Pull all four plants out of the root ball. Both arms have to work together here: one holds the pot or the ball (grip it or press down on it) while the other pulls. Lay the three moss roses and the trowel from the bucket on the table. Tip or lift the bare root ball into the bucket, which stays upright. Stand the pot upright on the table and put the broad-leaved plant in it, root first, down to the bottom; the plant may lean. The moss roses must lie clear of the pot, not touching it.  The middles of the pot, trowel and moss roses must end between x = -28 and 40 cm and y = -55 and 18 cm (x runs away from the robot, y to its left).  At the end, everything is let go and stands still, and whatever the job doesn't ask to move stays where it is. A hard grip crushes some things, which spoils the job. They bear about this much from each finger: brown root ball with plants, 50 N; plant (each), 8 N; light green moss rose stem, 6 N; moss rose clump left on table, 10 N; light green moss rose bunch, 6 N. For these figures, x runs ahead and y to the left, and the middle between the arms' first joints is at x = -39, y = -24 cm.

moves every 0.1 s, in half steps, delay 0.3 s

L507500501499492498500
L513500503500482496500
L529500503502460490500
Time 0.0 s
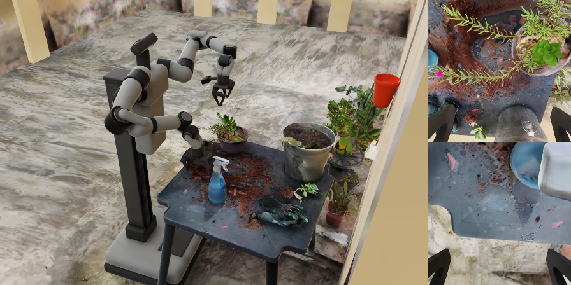C534 R484777594500600501593500464089e415690560 L513737681501600500538500593089e478688758

L540500504503444487500
L548502507502432486500
L551504508503428483500
L544504507502438486500
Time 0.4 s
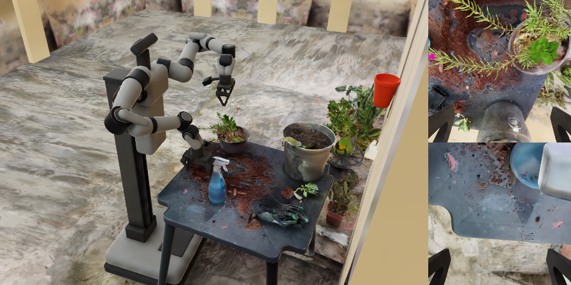C534 R484777594500600501593500464089e415690560 L517736681505600500517499598089e477692759

L536502504501450488500
L523502502503468492500
L514502502504482494500
L507500501502492495500e500500496
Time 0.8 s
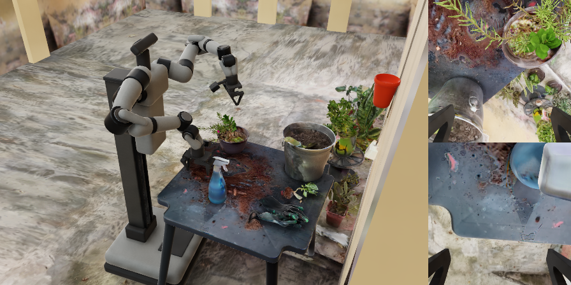C534 R484777594500600501593500464089e415690560 L527736683513599505469499595089e476695760

Le499506498
L496508502
L496510502
L497504499
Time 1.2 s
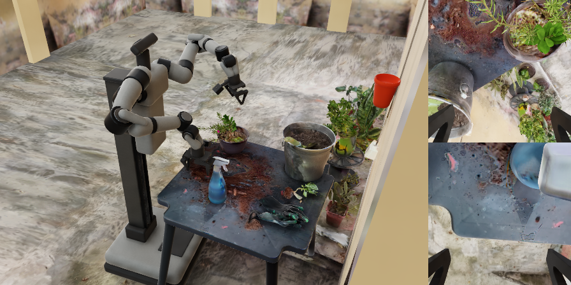C534 R484777594500600501593500464089e415690560 L530735683519598508458501591089e477692759

hold
hold
hold
hold
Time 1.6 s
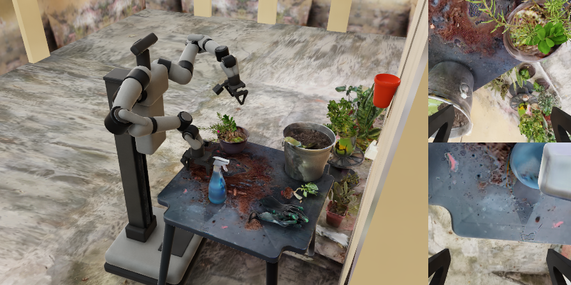C534 R484777594500600501593500464089e415690560 L530736683518598508458500591089e477693759

L504498500498498501500e500498500
L518488504493494499500e499502503
L538474508485488496500e497508504
L562454511478482491500e496514506
L581442518471476488500e496518506
L587444526467474488500e498528505
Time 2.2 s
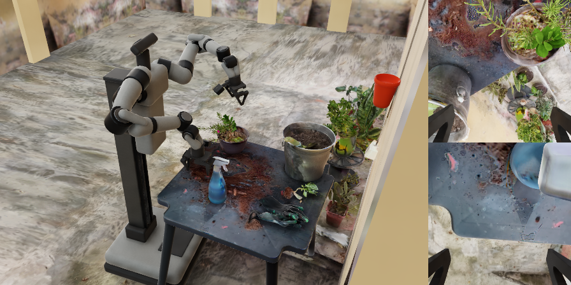C534 R484777594500600501593500464089e415690560 L531737684514599506456501590089e477693759

L593444534463472489500e501536506
L601442536459470489500e507540501
L606440536455470487500e511538495
L603458535455472491500e519540488
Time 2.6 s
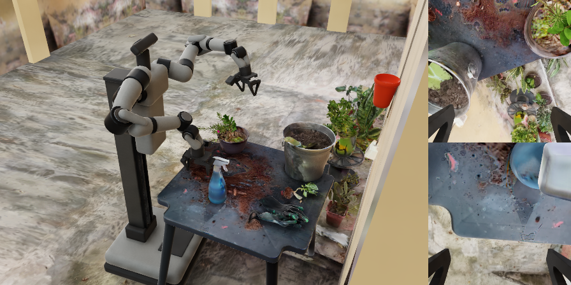C534 R484777594500600501593500464089e415690560 L546728688519598490441520579089e476697760

L599480528458474497500e526542480
L595494510459476498500e535540471
L590504488462482499500e541536461
L583518465468488503500e549528451
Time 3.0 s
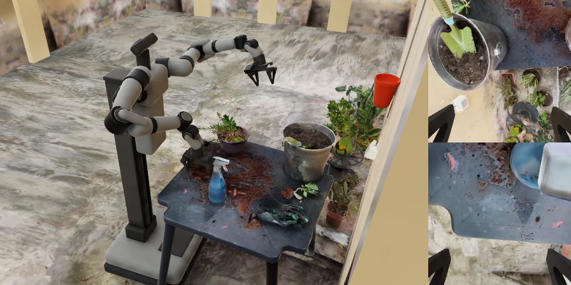C534 R484777594500600501593500464089e415690560 L566722696526590466427541554089e479705758

L572530439474492506500e553522442
L561530411479498504500e554512435
L550530394486502503500e554502430
L537534383495506503500e552492425
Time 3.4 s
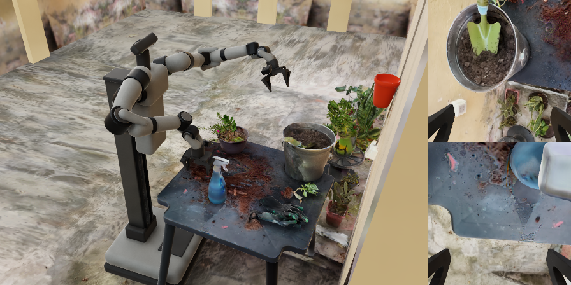C534 R484777594500600501593500464089e415690560 L583729694527582449418547533089e487712750

L524530374501510502500e548484422
L513522370504514498500e544478422
L506516378509514495500e536472426
L499514391513514494500e529470429
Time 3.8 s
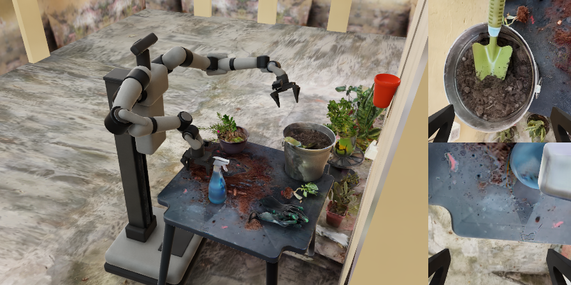C534 R484777594500600501593500464089e415690560 L591741674520580444415543530089e497712737

L497508405512514492500e524470436
L497504423512512492500e517472444
L497500441512510492500e511474456
L497496454509508491500e508480467
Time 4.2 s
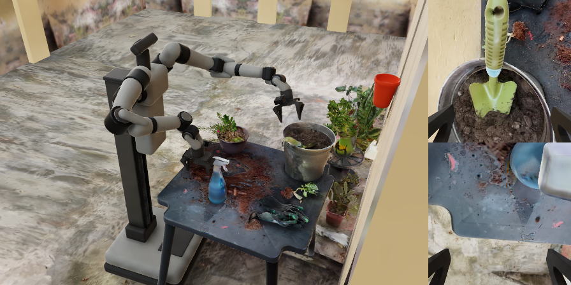C534 R484777594500600501593500464089e415690560 L591748652515584448418540541089e504708723

L501492470505506493500e505488479
L504492487502502495500e502494490
L504494496
L503494496
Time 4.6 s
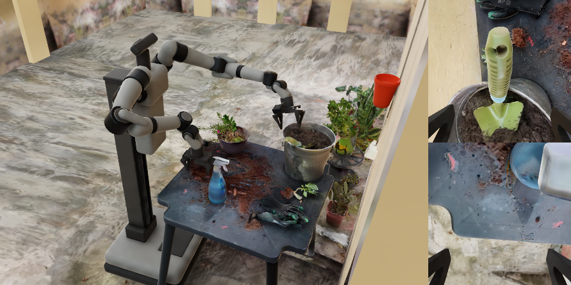C534 R484777594500600501593500464089e415690560 L590750641515587453422539549089e506704715

L504492498
L503492496
L503492496
L501494497
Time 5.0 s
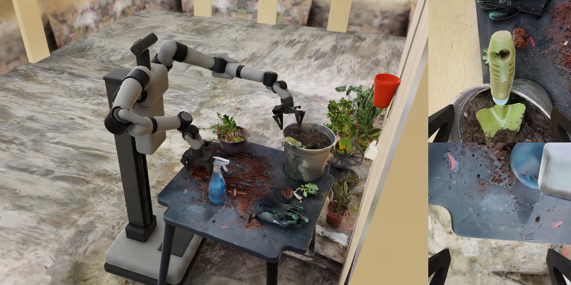C534 R484777594500600501593500464089e415690560 L590750640515587453422540549089e506703714

hold
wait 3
L502506495500500500460
L504514489502500499460
L505532479500498500475
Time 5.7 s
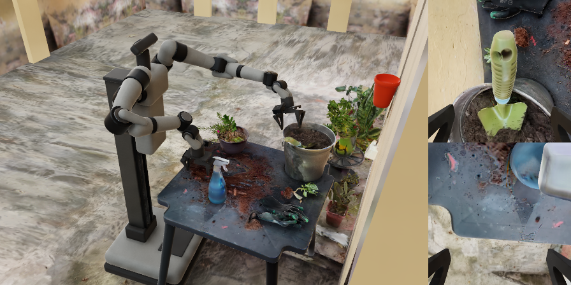C534 R484777594500600501593500464089e415690560 L590750640516587454423540549089e506703714

L507544474500498500495
L505548475
L502546477
L504540480
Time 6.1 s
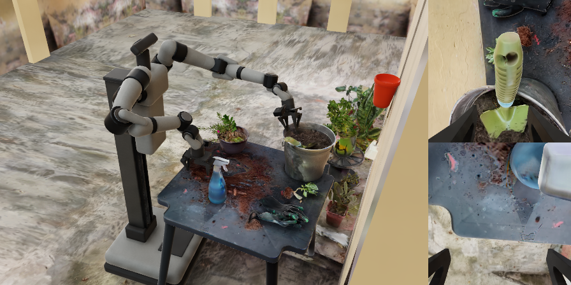C534 R484777594500600501593500464089e415690560 L591752638518587455423541549047e507704711

L506536481
L504530485
L500524487
L498512492499498503466
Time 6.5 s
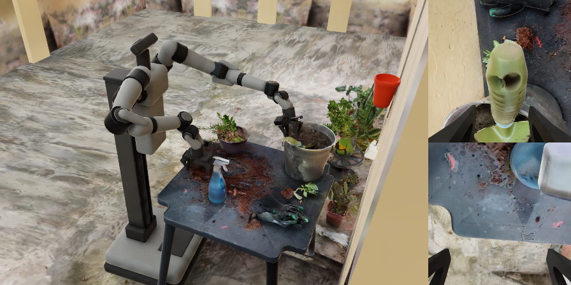C534 R484777594500600501593500464089e415690560 L593761634518588455423541549048e507707705

L499506498499498503466
L498504501499498503479
L497506499499500503487
L498506501499500503487
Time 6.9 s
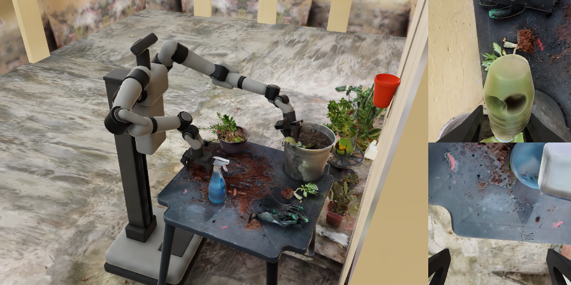C534 R484777594500600501593500464089e415690560 L593764632517588455423540550032e507709702

L498506501499498503487
L498504501
L497504499
L499506503
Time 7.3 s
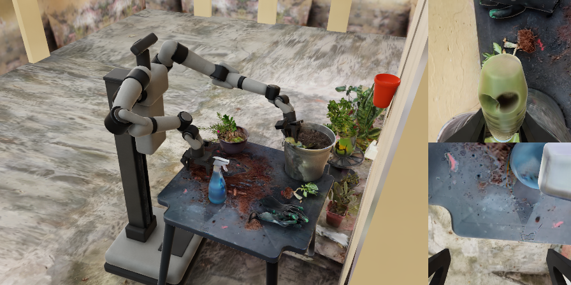C534 R484777594500600501593500464089e415690560 L593764632517588455423540549029e507709701

L498504501
hold
L499504503
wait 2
L493492495
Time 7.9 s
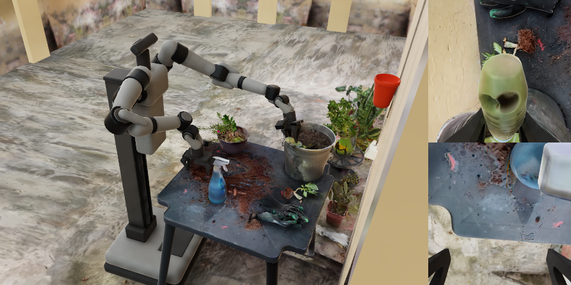C534 R484777594500600501593500464089e415690560 L593764632517588455422540549028e507709702

L488484490
L478468480
L474452475
L467434470
L461418462
L461406463
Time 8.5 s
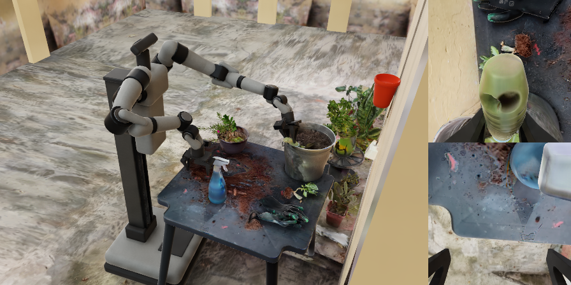C534 R484777594500600501593500464089e415690560 L590763630517588456421539547028e507708704

L453398452496508497490
L457388450496508497490
L477382471
L490396489
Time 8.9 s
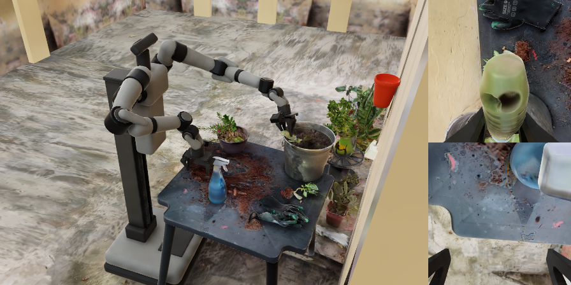C534 R484777594500600501593500464089e415690560 L583750626517588456420539547028e507704709

L492406488499502494490
L493432490
L495450491
L498468496
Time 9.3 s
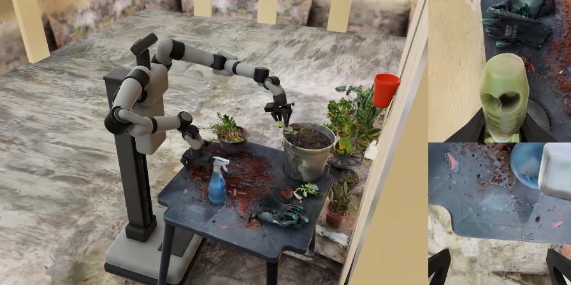C534 R484777594500600501593500464089e415690560 L577734620516588456421538548028e507697708

L501476497
L500478496
L501478497
L501478497
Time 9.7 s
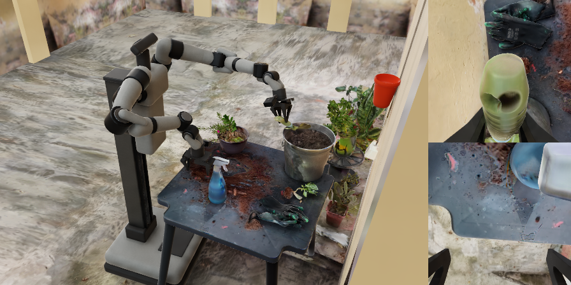C534 R484777594500600501593500464089e415690560 L576729619516588456422539549028e507694708

L501478497
L501480497
L501490497
L499496498
hold
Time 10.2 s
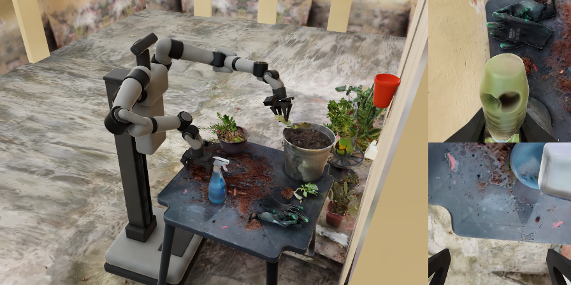C534 R484777594500600501593500464089e415690560 L576727619517588455422540549028e507693708

hold
L495504503504498500490
L488508508509496500490
L475520522519492502490
L465534533529488503490
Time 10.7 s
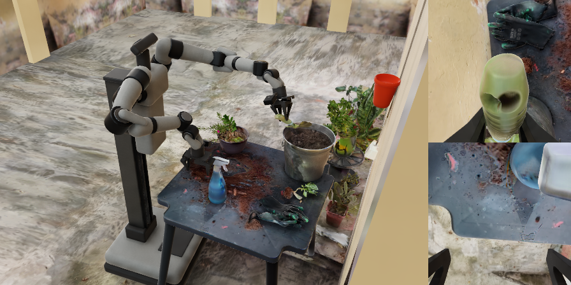C534 R484777594500600501593500464089e415690560 L576726619517588455422540549028e506693708

L454546546539482503490
L451550554546478502490
L447562556547480501490
L451572554546480502490
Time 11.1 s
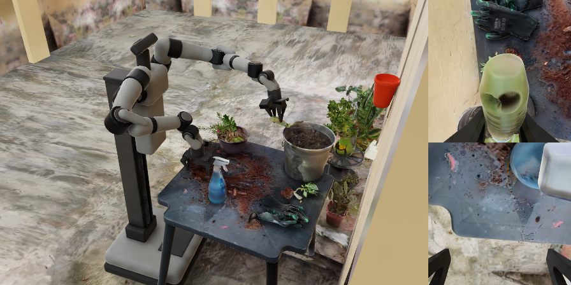C534 R484777594500600501593500464089e415690560 L570731623517594470418530548028e506690709

L455588545538484501490
L465598538533486499490e498504461
L485612532522490500490e503524467
L499620525513494500490
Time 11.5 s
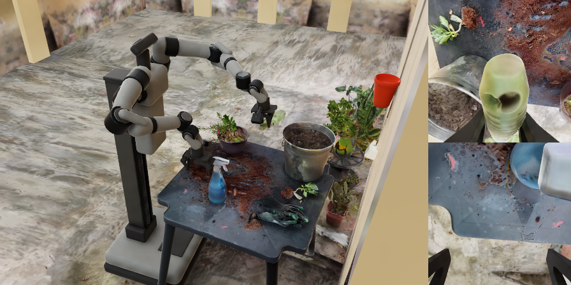C534 R484777594500600501593500464089e415690560 L559746635515599505410512542028e504686706

L510626515
L512634514
L510634506
L513626498
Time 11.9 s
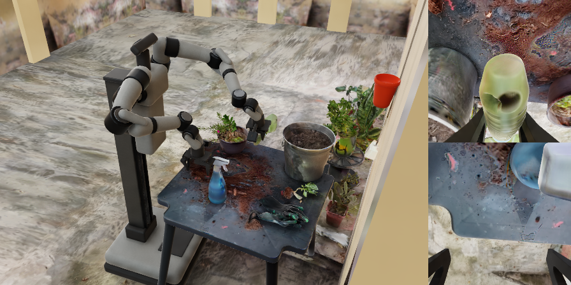C534 R484777594500600501593500464089e415690560 L556767641514597519408506538028e505691701

L513622494
L512620489
L510608488
L505598488
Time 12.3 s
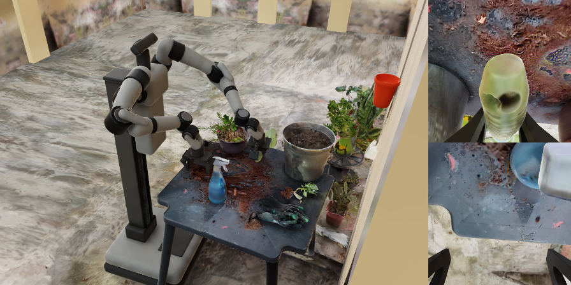C534 R484777594500600501593500464089e415690560 L559793643514597521407505537028e505707695

L502576490
L498558492
L499540494
L498530496
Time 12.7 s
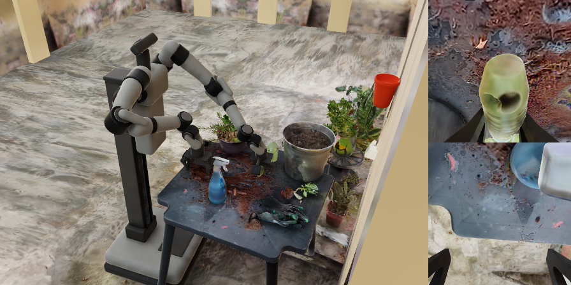C534 R484777594500600501593500464089e415690560 L562813642513597521407505537028e502719686

L497518499499502498527
L499508498499502498527
L498506501502502499520
L497506504
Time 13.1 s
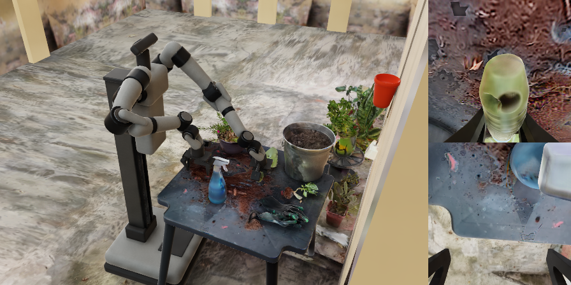C534 R484777594500600501593500464089e415690560 L562819641513597520407505537031e500723682

L499506503
L499506503
L498506501
hold
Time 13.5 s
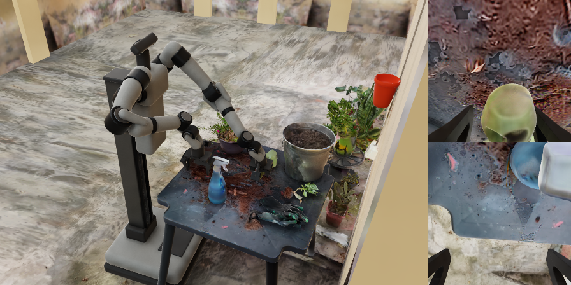C534 R484777594500600501593500464089e415690560 L562819641514597520408506538053e500723681

hold
hold
hold
hold
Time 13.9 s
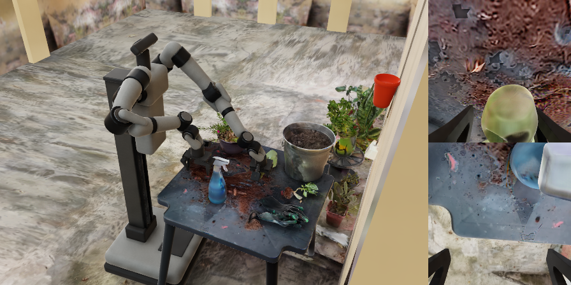C534 R484777594500600501593500464089e415690560 L562820641515597521408506538053e500723681

hold
L499488498
L499478498
L496448496
L497424499
L501402506498496501500
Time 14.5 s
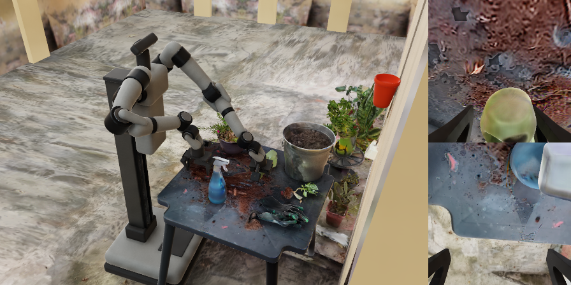C534 R484777594500600501593500464089e415690560 L561819640515597520408506539053e500723682

L499394516
L493402544498496505526
L490412565496498511526
L487442603496496513515
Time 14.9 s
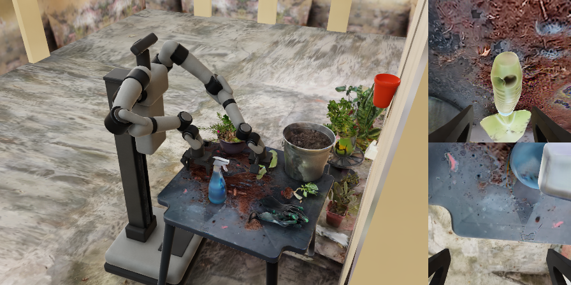C534 R484777594500600501593500464089e415690560 L560804638514597519408506539053e503715690

L485464626493494517500
L482482637491494522500
L483484634489494523500
L482484623486494525500
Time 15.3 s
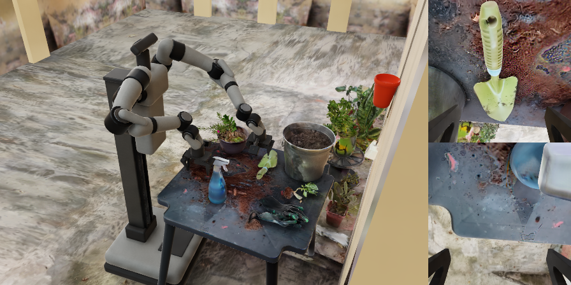C534 R484777594500600501593500464089e415690560 L557789650507599514408501539079e505703706

L477488619486494530500
L473492615484494535500
L474490609481494539500
L482494597480494537500
